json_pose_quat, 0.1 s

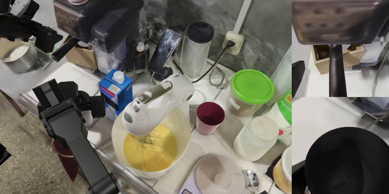R 265 213 133, 55 49 -67, 67 -74 0, 74. L 346 365 290, 77 2 -64, 2 -100 -1, 86. Camera 47 -211 789, 46 33 -82, 59 -81 0
{"right": {"position": [0.265, 0.213, 0.133], "rotation": [0.144, -0.855, -0.327, -0.377], "gripper": 0.074}, "left": {"position": [0.346, 0.365, 0.290], "rotation": [0.007, -0.906, -0.006, -0.422], "gripper": 0.086}}

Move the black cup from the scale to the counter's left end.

{"right": {"position": [0.265, 0.213, 0.129], "rotation": [0.141, -0.856, -0.323, -0.377], "gripper": 0.086}, "left": {"rotation": [0.007, -0.907, -0.006, -0.422]}}
